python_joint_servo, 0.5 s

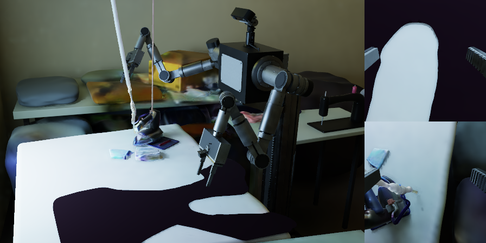R joints 158 -62 -57 -78 20 135 -29, 488 -519 289, 50 33 -80, 15 -95 -29, 92. L joints -109 -84 106 -134 -9 134 -22, 392 397 115, 29 -1 -96, -2 -100 0, 92. Camera 949 1673 850, -32 -88 -34, -94 34 0
right.servo_j([2.761, -1.074, -0.990, -1.369, 0.343, 2.356, -0.506])
right.gripper.move(0.092)
left.servo_j([-1.907, -1.470, 1.854, -2.331, -0.163, 2.335, -0.380])
left.gripper.move(0.092)

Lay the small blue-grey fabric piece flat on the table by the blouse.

right.servo_j([2.772, -1.288, -0.873, -1.186, 0.119, 2.114, -0.732])
